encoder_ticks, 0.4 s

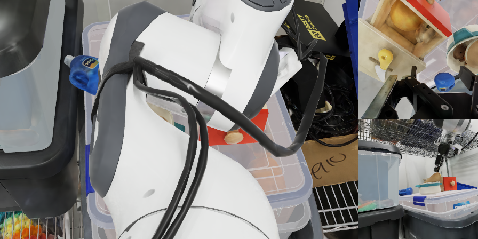R joints 10 9 -19 -101 22 132 -63, 705 -55 394, 43 17 -89, -64 75 -17, 73. Camera 146 -5 1009, 61 -4 -79, -6 -100 0
2164,2149,1827,902,2299,3552,1337,73

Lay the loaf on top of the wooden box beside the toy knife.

2217,2078,1847,830,2129,3548,1410,79
